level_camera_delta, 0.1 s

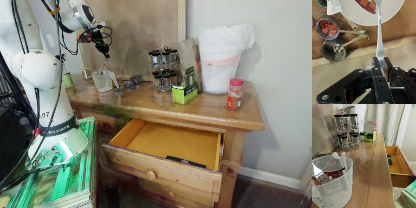R -354 143 1088, 21 94 28, -77 -3 64, 11. Camera 360, -4 45 89, 100 10 0

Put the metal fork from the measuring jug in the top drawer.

R498437490497498498489
